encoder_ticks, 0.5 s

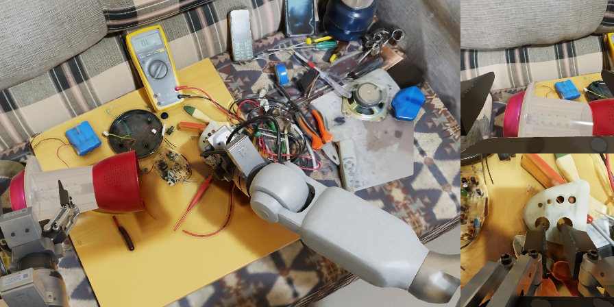R joints -54 71 -2 84 27 -35 19, 556 -130 18, 70 7 -71, 21 -97 11, 18. L joints 76 -80 -30 -115 -5 25 5, 534 215 238, 94 -13 -30, -15 -99 -2, 98. Camera 123 51 1076, 35 -18 -92, -45 -89 0
1436,2856,2023,3000,2355,1648,2267,18,2918,1143,1708,742,1988,2327,2110,98

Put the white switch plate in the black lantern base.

1453,2844,2003,2989,2379,1659,2272,0,2918,1143,1708,742,1988,2327,2110,98
